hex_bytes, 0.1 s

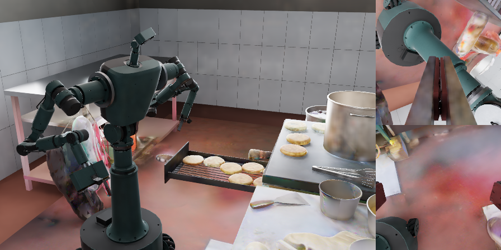R -364 828 1376, 44 84 -33, -61 1 -79, 86. L -51 801 2127, -34 76 -55, 9 -56 -83, 0. Base. Head 20 54. Camera 950, 0 34 94, 100 0 0

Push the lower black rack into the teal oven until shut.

80080080080080080000280E8388307A980B844FFF800800800800800
